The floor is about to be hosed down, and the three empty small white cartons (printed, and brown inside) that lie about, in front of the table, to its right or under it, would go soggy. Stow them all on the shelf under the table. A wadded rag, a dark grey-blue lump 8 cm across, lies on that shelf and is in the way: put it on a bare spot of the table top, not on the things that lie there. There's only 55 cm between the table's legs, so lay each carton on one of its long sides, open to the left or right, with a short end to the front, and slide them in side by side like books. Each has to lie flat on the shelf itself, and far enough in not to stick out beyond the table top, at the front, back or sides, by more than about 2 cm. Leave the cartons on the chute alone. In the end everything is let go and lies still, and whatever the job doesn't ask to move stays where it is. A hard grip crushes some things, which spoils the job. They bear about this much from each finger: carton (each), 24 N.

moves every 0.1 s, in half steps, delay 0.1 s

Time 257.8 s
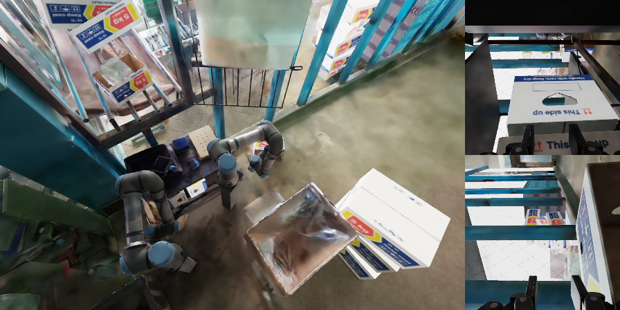C560 R594952537562498578502600502036 L409911375559508580495600493036

R488504479503498501500
R464506435504496499500
R437504398507494500500
R436502408506494501500
R462500451
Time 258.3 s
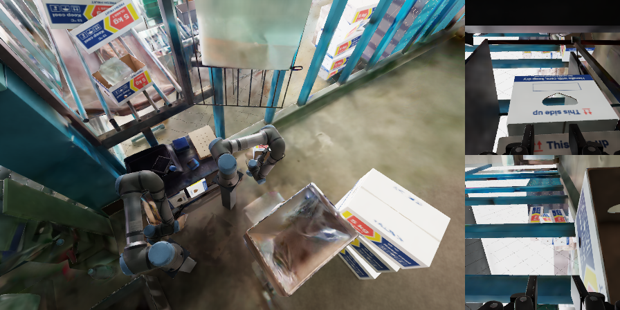C560 R587952526560495580502600505036 L409911375559508580495600493036

R488502486
hold
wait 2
R486532500
R461586499
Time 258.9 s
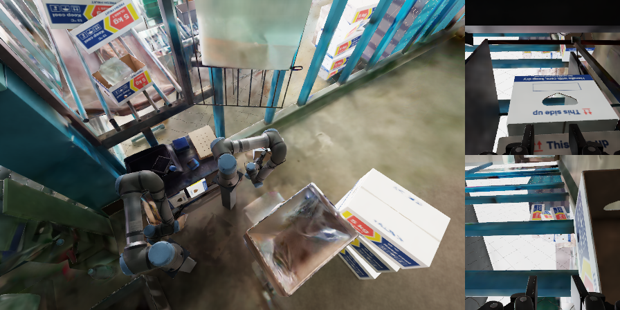C560 R584953522559495581502600506036 L409911375559508580495600493036

R450608497
R465572497
R487522499
hold
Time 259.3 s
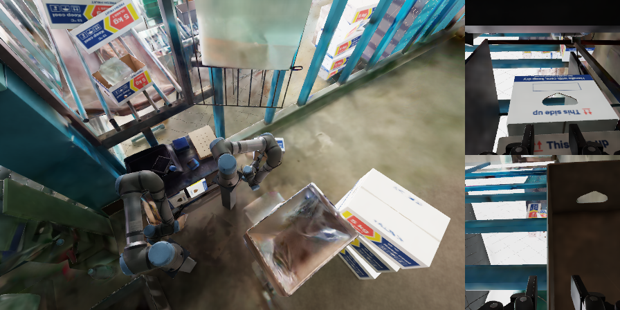C560 R578967521559495580501600506036 L409911375559508580495600493036

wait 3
R518498519
R557494568
R588484614
R582480616
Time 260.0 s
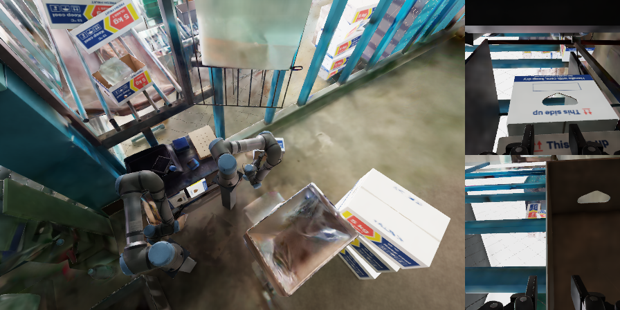C560 R583966528559495580501600506036 L409911375559508580495600493036

R541484566
R512494521
hold
hold
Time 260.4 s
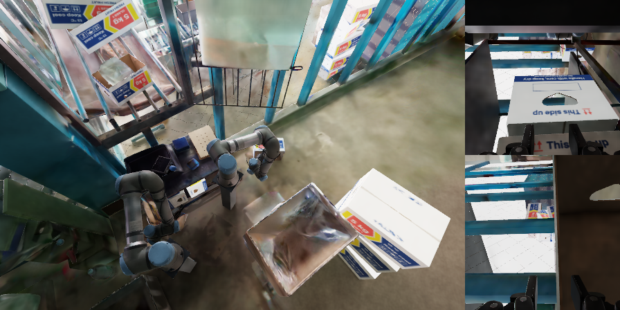C560 R591964539559495580501600506036 L409911375559508580495600493036

hold
R500498500499500498471
R500496500500500500471
R500496500500500500471
R500498500500500500487
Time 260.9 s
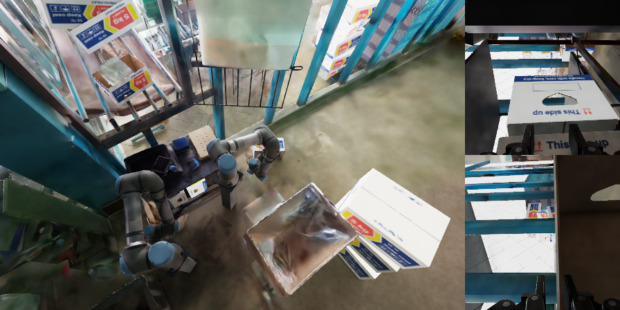C560 R591964539559495580502600505013 L409911375559508580495600493036

hold
hold
hold
hold
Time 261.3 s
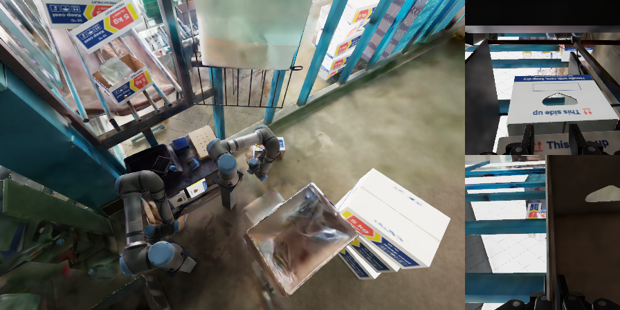C560 R591964539559495580502600505007 L409911375559508580495600493036

R500482500
R500446500
R500432500
R503452501
R501486502
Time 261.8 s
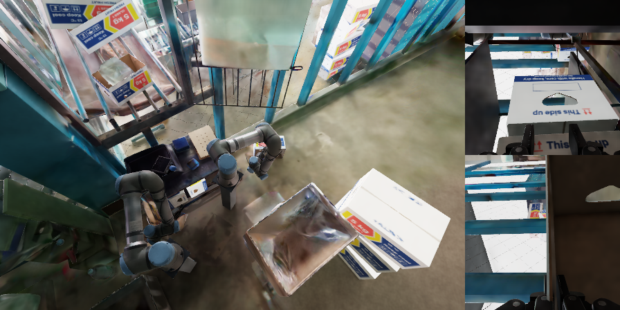C560 R590956539559495580502600505007 L409911375559508580495600493036

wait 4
R501498502
R497496507500494500500
R490490514498488501500
R483482521498480501500
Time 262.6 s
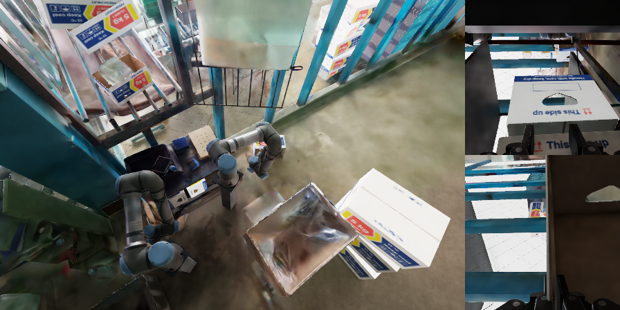C560 R590954540558495582502600505007 L409911375559508580495600493036

R477476527497476499500
R471470529497470499500
R464468529497466499500
R456462524496462501500
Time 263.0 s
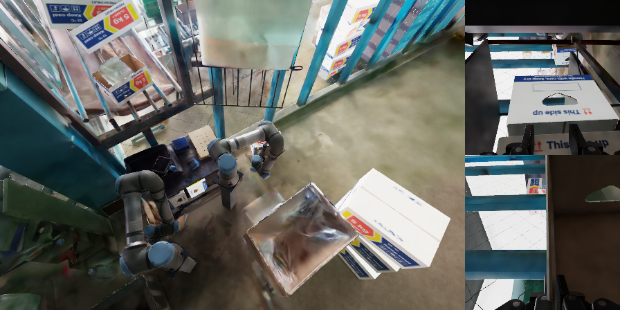C560 R585950545544496590501600504007 L409911375559508580495600493036

R451460520496458501500
R443456512496456501500
R439454502497454499500
R432452492497452499500
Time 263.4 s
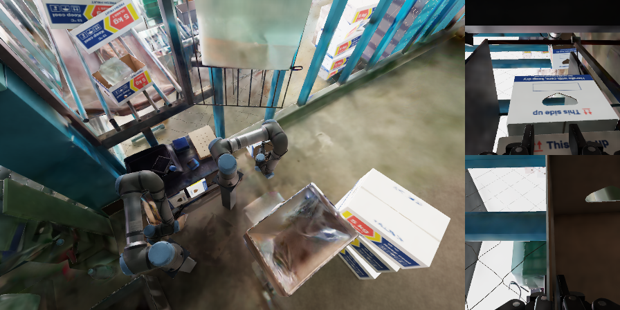C560 R576943549519498598501600502007 L409911375559508580495600493036

R431450483496452501500
R429450473497452502500
R430450463497452502500
R430452453498454501500
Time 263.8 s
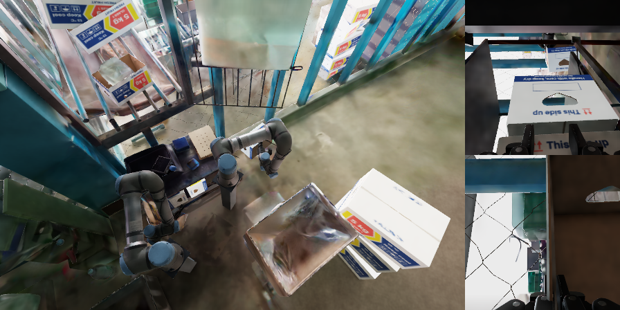C560 R565935546492500600500600500007 L409911375559508580495600493036

R433452446497456499500
R438454443498460501500
R447456442498462501500
R452462443498466501500
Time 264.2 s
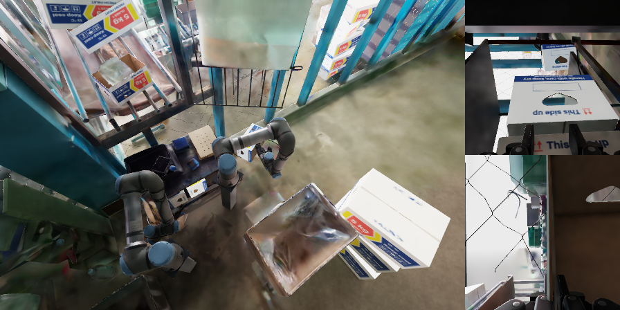C560 R551926536462502592500600498007 L409911375559508580495600493036

R461466444498470501500
R467472454498476501500
R477478465498484501500
R486488478498490501500
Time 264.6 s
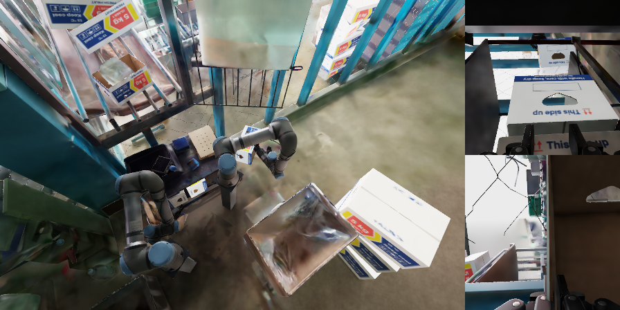C560 R545920528447502585500600497007 L409911375559508580495600493036

R495494489
R499498496
hold
hold
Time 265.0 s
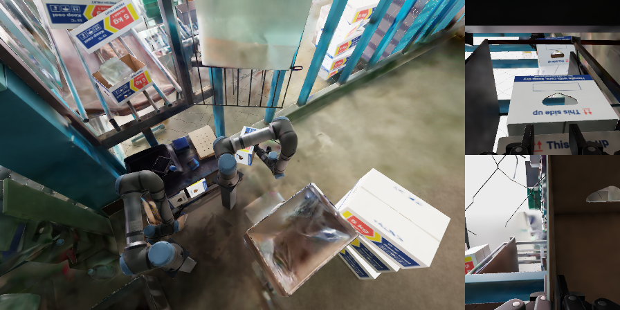C560 R543919525443502582499600497007 L409911375559508580495600493036

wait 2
R488494496500494500500
R458478487500480500500
R419456472499460503500
R388432450499440503500
R373418428498428504500
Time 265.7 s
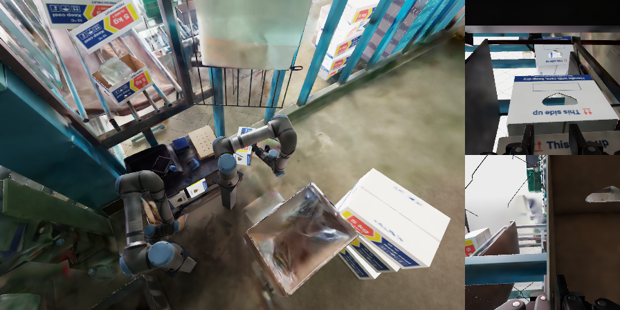C560 R537915523435502576500600497007 L409911375559508580495600493036

R374408408499422503500
R389408398499422506500
R415414398501430504500
R440430413501442504500
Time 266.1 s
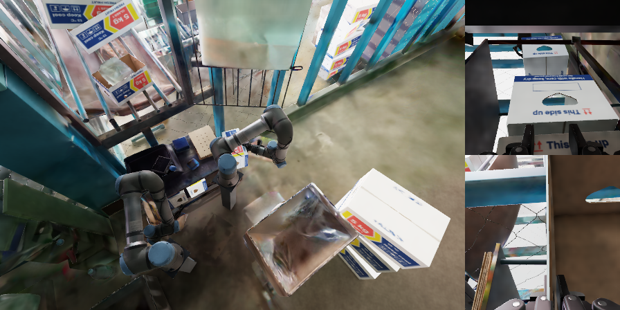C560 R513898506406500533499600496007 L409911375559508580495600493036

R466454441499464503500
R485478474499482503500
R496494493
hold
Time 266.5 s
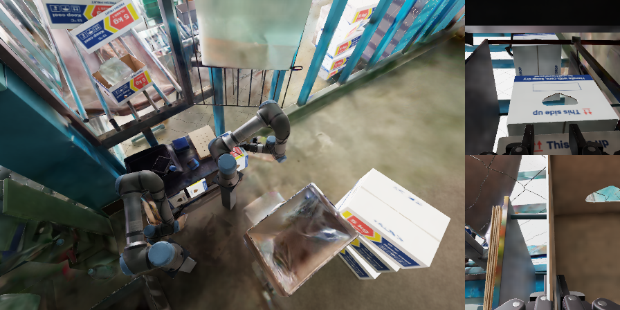C560 R507890496401498512498600495007 L409911375559508580495600493036

hold
hold
R484502491
R456504474
R445502467
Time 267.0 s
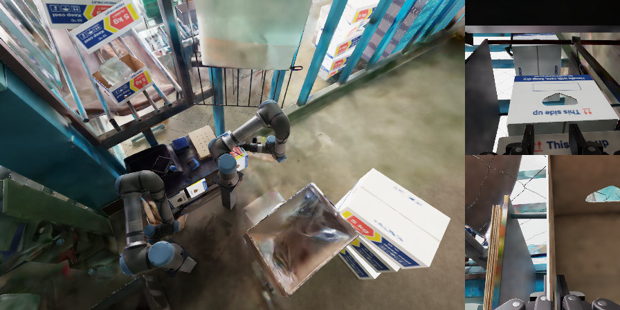C560 R506890495401498512498600495007 L409911375559508580495600493036

R464500478
R491500494
hold
hold
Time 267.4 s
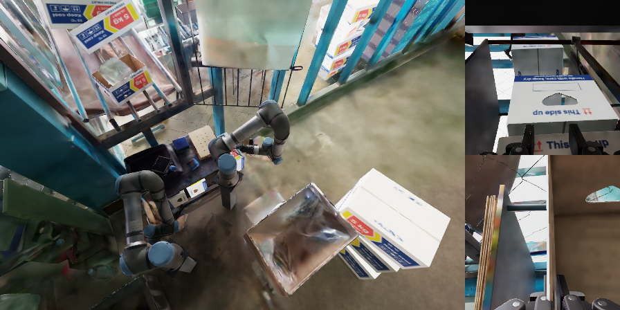C560 R500890491401498512497600495007 L409911375559508580495600493036

hold
R489504491
R452510467
R407514439
R377510423500498500500
R379502427
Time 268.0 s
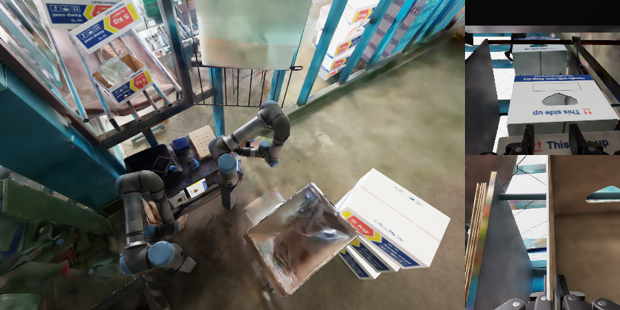C560 R490892485401499512498600495007 L409911375559508580495600493036

R412494448
R457496476
R489498495
hold
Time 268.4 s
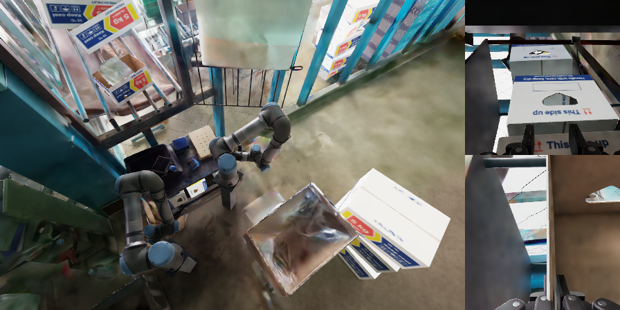C560 R476892476401499511498600495007 L409911375559508580495600493036

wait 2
R481506486501500502500
R439514454505500504500
R399516428508500504500
R404506434508500504500
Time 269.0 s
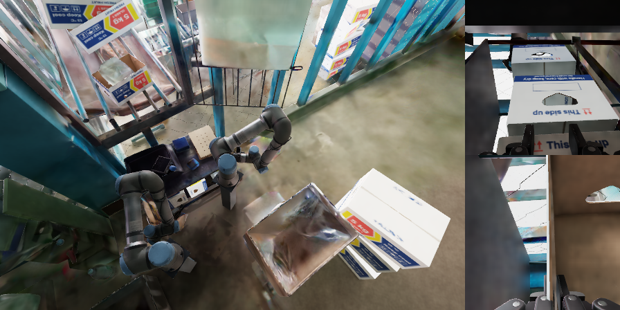C560 R470894472401497511497600497007 L409911375559508580495600493036

R446500466
R484498491
hold
hold
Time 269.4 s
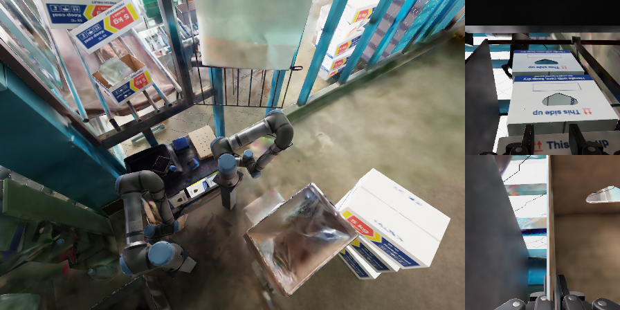C560 R460894466401496511496600500007 L409911375559508580495600493036

hold
R500500500500500500529
R500500500500500500529
R500500500500500500529
R500500500500500500516
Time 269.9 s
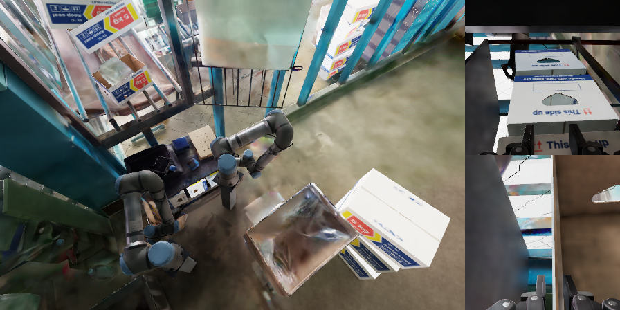C560 R460894466401496511496600500027 L409911375559508580495600493036

hold
hold
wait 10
R514506503
R550516510500494500500
